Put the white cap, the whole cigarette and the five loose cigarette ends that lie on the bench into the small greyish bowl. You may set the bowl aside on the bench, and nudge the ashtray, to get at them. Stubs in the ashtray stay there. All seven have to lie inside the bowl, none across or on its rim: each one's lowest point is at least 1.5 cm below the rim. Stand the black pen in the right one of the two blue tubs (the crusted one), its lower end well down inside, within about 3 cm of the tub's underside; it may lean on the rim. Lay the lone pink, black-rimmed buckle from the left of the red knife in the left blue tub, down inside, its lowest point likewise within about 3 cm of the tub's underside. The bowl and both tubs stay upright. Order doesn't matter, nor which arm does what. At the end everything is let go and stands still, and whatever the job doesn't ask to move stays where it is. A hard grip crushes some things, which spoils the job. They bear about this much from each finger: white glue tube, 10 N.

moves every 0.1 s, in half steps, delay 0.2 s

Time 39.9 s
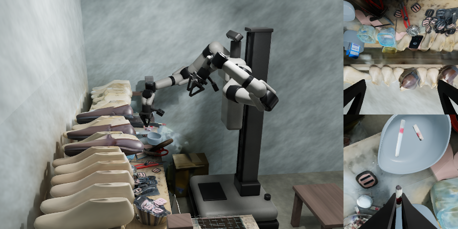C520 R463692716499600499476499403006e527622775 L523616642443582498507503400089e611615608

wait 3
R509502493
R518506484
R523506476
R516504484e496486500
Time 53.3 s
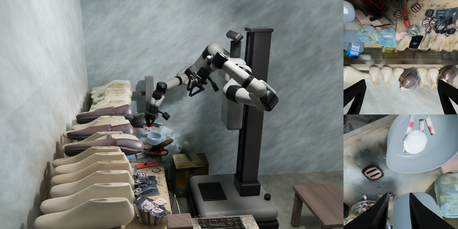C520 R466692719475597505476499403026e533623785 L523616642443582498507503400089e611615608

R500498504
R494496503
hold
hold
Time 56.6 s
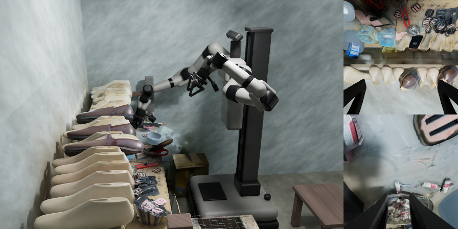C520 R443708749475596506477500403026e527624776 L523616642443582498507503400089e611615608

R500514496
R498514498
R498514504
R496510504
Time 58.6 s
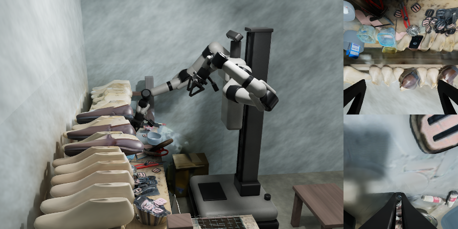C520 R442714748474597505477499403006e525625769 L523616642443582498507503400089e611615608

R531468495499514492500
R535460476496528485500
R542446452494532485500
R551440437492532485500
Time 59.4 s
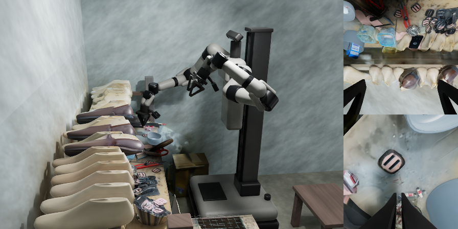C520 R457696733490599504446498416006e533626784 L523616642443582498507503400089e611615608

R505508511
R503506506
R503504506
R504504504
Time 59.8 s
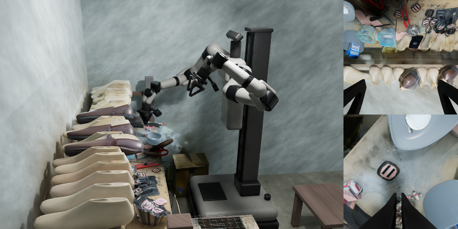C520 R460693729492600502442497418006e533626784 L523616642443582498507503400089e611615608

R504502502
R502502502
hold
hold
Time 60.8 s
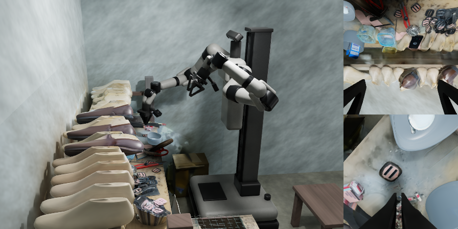C520 R461694729494600503441499419006e533626785 L523616642443582498507503400089e611615608

R510500481e492482499
R506494479498502502500
R505494476498506504500
R511496471
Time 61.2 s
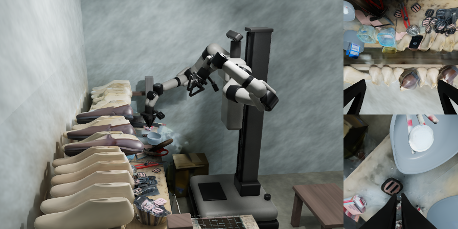C520 R466696725497600504440501420006e533625784 L523616642443582498507503400089e611615608

R515500470498502500500e494490495
R510500479e492484495
R502498480
R501498476496504504500
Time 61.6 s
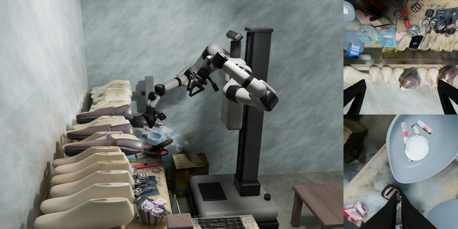C520 R469697722498600504438502421006e533625784 L523616642443582498507503400089e611615608

R507502471496504504500
R514506467
R516508464496500502500e493496489
R514506467e491492489
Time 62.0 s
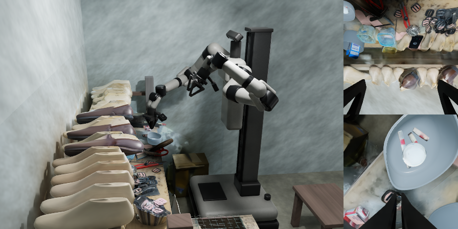C520 R471697719498600503436502423006e533624783 L523616642443582498507503400089e611615608

R505502470498504502500
R503506472496506502500
R509512471
R513516473498504502500
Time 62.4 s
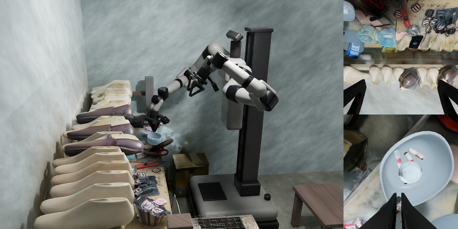C520 R474699714499600503435501424006e532625781 L523616642443582498507503400089e611615608

R508512479
R504512480498504502500e493498489
R502514478496506502500e493498487
R502510480496504500500
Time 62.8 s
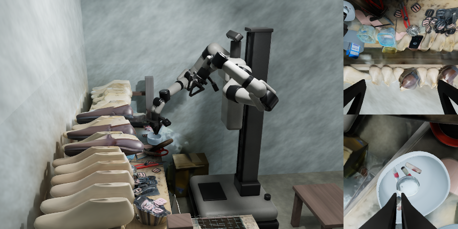C520 R478703710500600502433502426006e532626779 L523616642443582498507503400089e611615608

R496506483
R495510489498504502500
R495508491
R497508492
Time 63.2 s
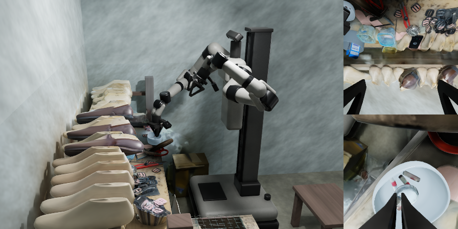C520 R479705708501600502432502427006e531627778 L523616642443582498507503400089e611615608

R495502491498500504514
R497500494498500504510
R495500493498500504505
R495500493
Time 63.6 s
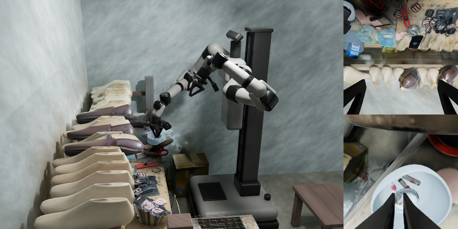C520 R479706708502600501431502428013e531627777 L523616642443582498507503400089e611615608

R494498495
R496498496
R498468496
R498440498
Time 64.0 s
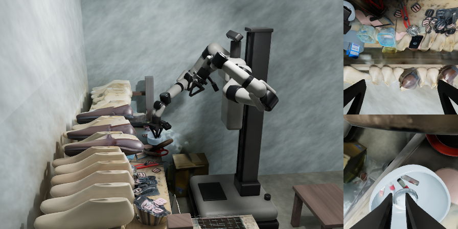C520 R479707708501600501431501428016e531627777 L523616642443582498507503400089e611615608

R485430508496514500507
R466440530494534499507e495464524
R453448545492540499505e497466524
R444446548492538501500
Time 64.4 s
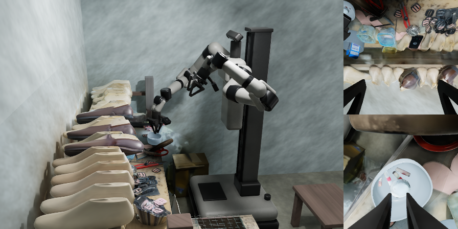C520 R478698706499600498429498430018e531625779 L523616642443582498507503400089e611615608

R463462528494522503500
R487484509498506502500
R502496496
R504498496
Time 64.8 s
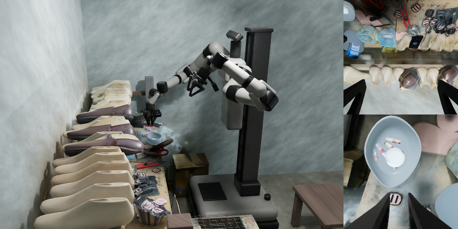C520 R469689715498600494414496450022e531620783 L523616642443582498507503400089e611615608

R504498496
R502498496
hold
hold
hold
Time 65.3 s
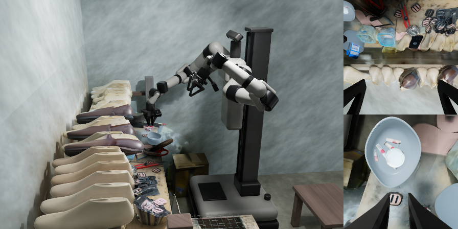C520 R469689715499600494414496450022e531620783 L523616642443582498507503400089e611615608

R508500503492500513485
R518500504485498525485
R526510517489500523494
R527518525494502517505
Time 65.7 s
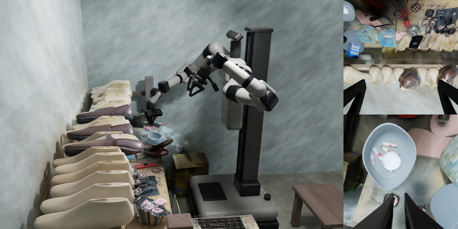C520 R469688713495599490414491450013e532620784 L523616642443582498507503400089e611615608

R524510519492500519500
R519506514494500515500
R518510518497502512500
R521510514494500513500
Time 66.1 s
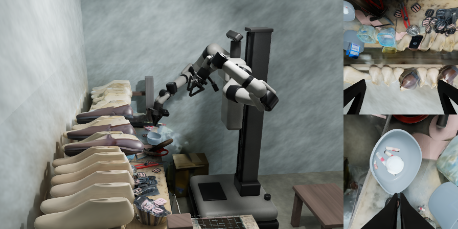C520 R475689714480596481417472451003e539620793 L523616642443582498507503400089e611615608

R525510513494500513500
R526514517495500511500
R523510515495500511500
R521514514496500514500
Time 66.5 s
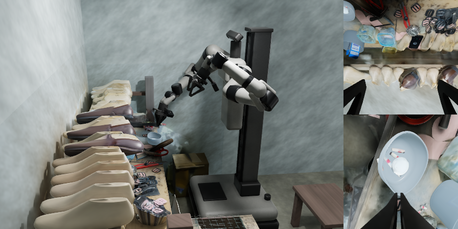C520 R480691716471593476420463452003e544620798 L523616642443582498507503400089e611615608

R521518510496500514500
R523522511494500513500
R521520510494500513500
R521520510495500511500
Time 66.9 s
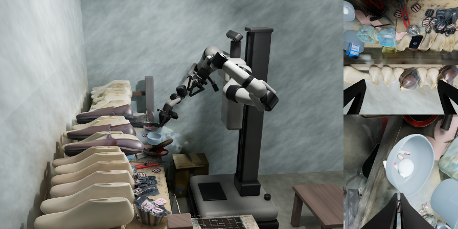C520 R484693718463589472424454454003e549621801 L523616642443582498507503400089e611615608

R517522508495500511500
R515524508494498513500
R517528506494498513500
R517530506494498513500
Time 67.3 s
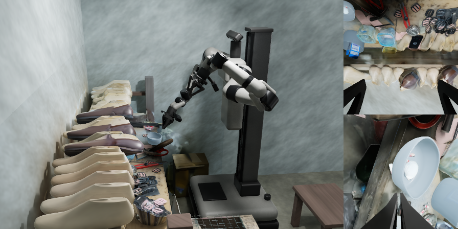C520 R488697719456583467428445457003e553622803 L523616642443582498507503400089e611615608

R515530508497500512500e508506501
R509530507497500510500e504508498
R499524506497500510500
R490518503497500512500
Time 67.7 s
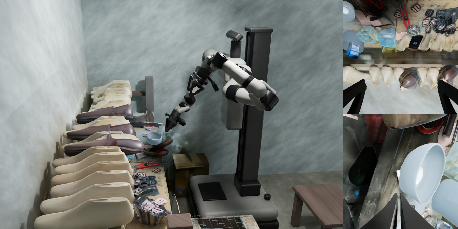C520 R492702719450578463433438459003e556625804 L523616642443582498507503400089e611615608

R492518497495498511500
R494518497495498511500
R492514501497500510500
R494512499497500508500
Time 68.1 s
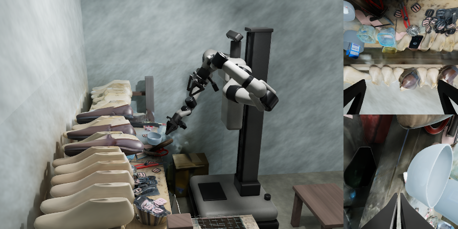C520 R492706719445574461437432461003e557627803 L523616642443582498507503400089e611615608

R492510499497498508500
R492510501497498510500
R490508501497500512500
R490508499497500512500
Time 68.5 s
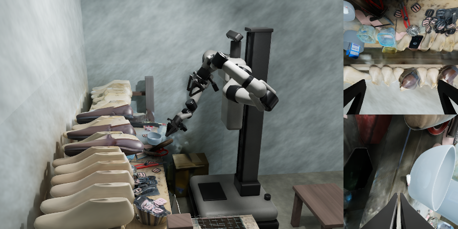C520 R492709719443571459440429463003e558630802 L523616642443582498507503400089e611615608

R490508497497498510500
R490508499497498510500
R490506501497500510500
R490508499497500510500
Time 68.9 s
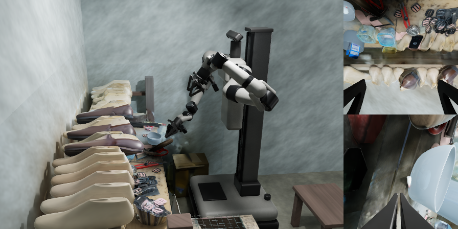C520 R492711718439566457444425465003e559632801 L523616642443582498507503400089e611615608

R492508499497498510500
R490506499497500508500
R490508499497500508500
R490506499497498508500
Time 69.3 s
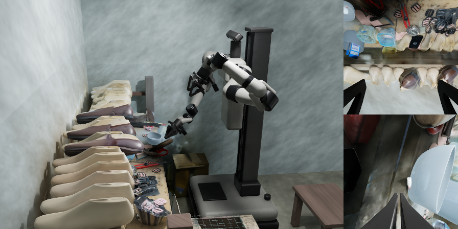C520 R490712718435561455449421467003e560635800 L523616642443582498507503400089e611615608

R492506501
R494502501
R494498499
R494498501
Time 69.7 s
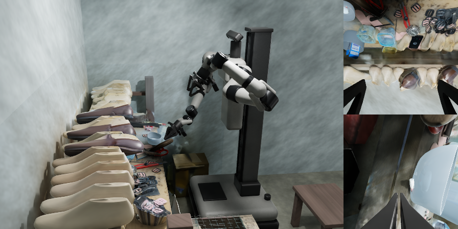C520 R490714718434559453451419468003e560636799 L523616642443582498507503400089e611615608

R494498501
R494498501
R496500502
hold
hold
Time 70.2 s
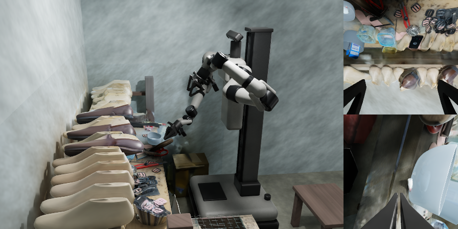C520 R489714718433558453451419468003e560637799 L523616642443582498507503400089e611615608

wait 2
R498500496498504504500
R495500493495508508500
R497504494495508508500
R497504494495508509500
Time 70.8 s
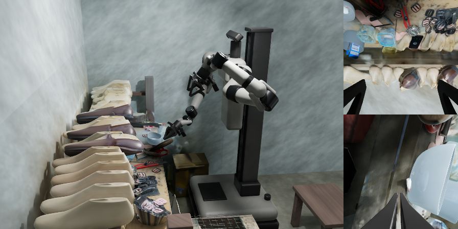C520 R489713717431556453453417470003e561638799 L523616642443582498507503400089e611615608

R494504495495510509500
R497504494495508508500
R497502494495508509500
R492502495495510509500e528534483
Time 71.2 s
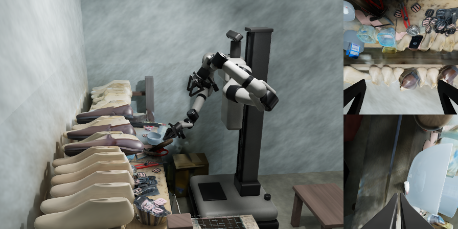C520 R488714716426550455457413475003e562642796 L523616642443582498507503400089e611615608

R495504493495508508500e532536481
R505506492
R509504491
R504500496
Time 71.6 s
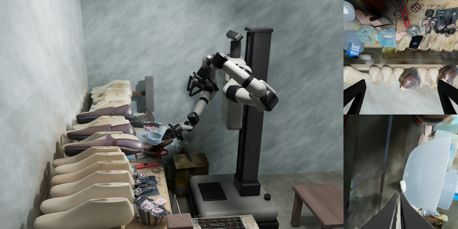C520 R486714716420543458462410480003e566648793 L523616642443582498507503400089e611615608

R502500498
hold
R498500498
R494500495
R491498493
R491498491
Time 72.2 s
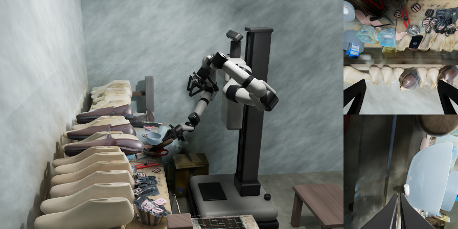C520 R487715715420543458461410481003e567649792 L523616642443582498507503400089e611615608

R491504495e513514491
R492506497e515516492
R496506498
R499502488
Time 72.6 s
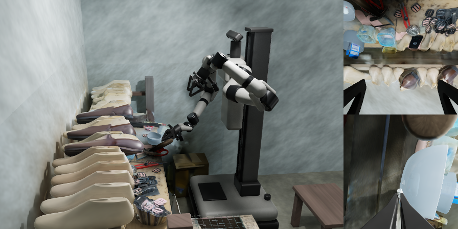C520 R485714713420542458463409481003e567650791 L523616642443582498507503400089e611615608

R499502492
R501504494
R502504496
R502504498
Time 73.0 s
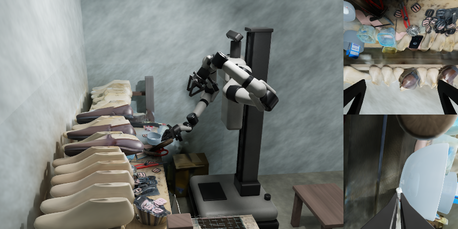C520 R483714713419542458462409481003e568651790 L523616642443582498507503400089e611615608

R502504500
R502504498
R502504500
hold
hold
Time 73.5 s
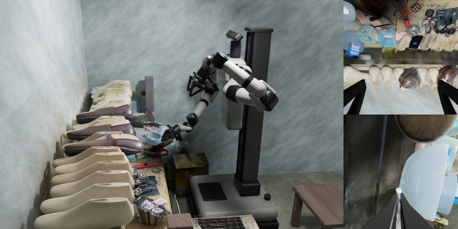C520 R483714713420542458462409481003e568651790 L523616642443582498507503400089e611615608

R504502502502498498500
R506504505502494496500
R503504506502494496500
R499506510503494494500
R495504508502496496500
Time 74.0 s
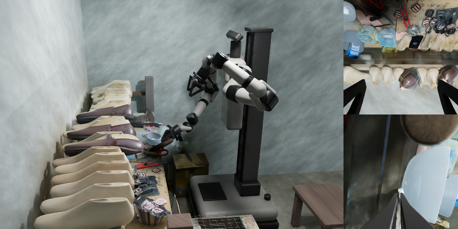C520 R484715713421544456461410480004e568650791 L523616642443582498507503400089e611615608

R495500506
R500502504
R500502504
R499502506
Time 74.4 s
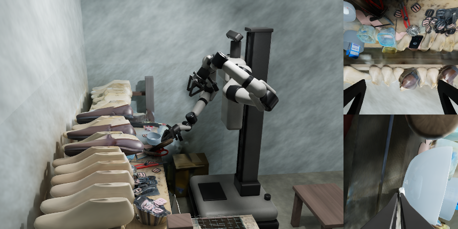C520 R484715713423545455461411478004e567649792 L523616642443582498507503400089e611615608

R499502506
R500502504
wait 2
R498500500
R496500500
R496500498
R496500496
R496500496
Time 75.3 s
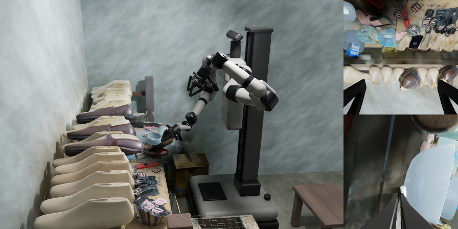C520 R483715713423546455460411477004e567649792 L523616642443582498507503400089e611615608

R496500496
R499498494
R499498492
R499498494
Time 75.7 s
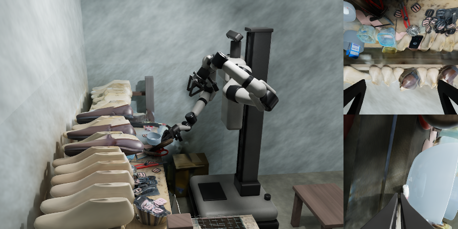C520 R483716714423546456460411477004e566649792 L523616642443582498507503400089e611615608

R499498494
R501498494
R501498494
R499498494
R498498496
R506498501
R511500507
R511500511
R513502510500500500525
R517502508498500500525
R515500508498500502514
R513500508
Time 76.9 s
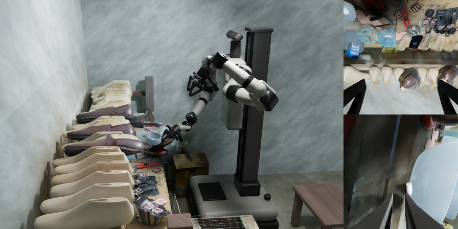C520 R484716715424547456459412476021e567649792 L523616642443582498507503400089e611615608

R511500505e522506504
R508500503e522510500
R508504503
R506506503
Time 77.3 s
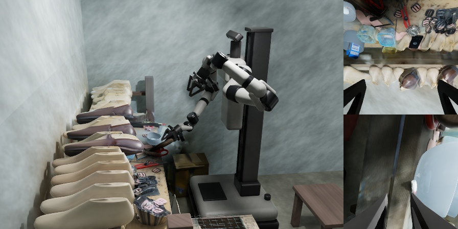C520 R487717716424547455459411478028e569649793 L523616642443582498507503400089e611615608

R502504504
R496502504
R494500501
R490496497
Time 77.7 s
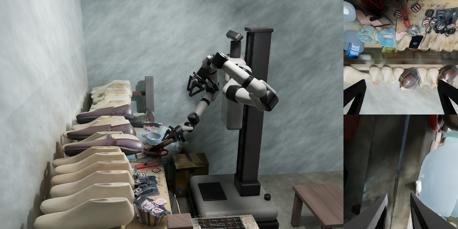C520 R488718716424547455459412478028e571650793 L523616642443582498507503400089e611615608

R489496495e509512493
R492498499e513510493
R494498497
R499502492
